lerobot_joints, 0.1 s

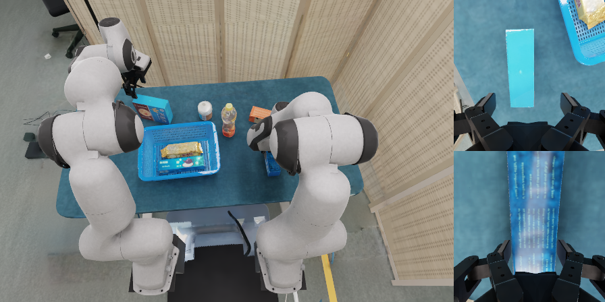R joints 6 12 -5 -148 4 160 127, 439 -249 37, -1 1 -100, -9 100 1, 60. L joints 3 22 6 -97 -2 119 70, 651 343 233, 0 1 -100, -96 26 0, 85. Camera -120 -35 1100, 47 -1 -89, -1 -100 0
{"right_j1.pos": 5.8, "right_j2.pos": 12.5, "right_j3.pos": -4.9, "right_j4.pos": -148.2, "right_j5.pos": 4.3, "right_j6.pos": 160.1, "right_j7.pos": 126.8, "right_grip.pos": 71, "left_j1.pos": 3.3, "left_j2.pos": 21.7, "left_j3.pos": 5.5, "left_j4.pos": -97.4, "left_j5.pos": -2.2, "left_j6.pos": 119.1, "left_j7.pos": 69.7, "left_grip.pos": 100}

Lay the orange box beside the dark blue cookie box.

{"right_j1.pos": 7.0, "right_j2.pos": 11.4, "right_j3.pos": -5.8, "right_j4.pos": -147.8, "right_j5.pos": 3.0, "right_j6.pos": 158.9, "right_j7.pos": 129.9, "right_grip.pos": 72, "left_j1.pos": 3.3, "left_j2.pos": 21.7, "left_j3.pos": 5.5, "left_j4.pos": -97.4, "left_j5.pos": -2.2, "left_j6.pos": 119.1, "left_j7.pos": 69.7, "left_grip.pos": 100}
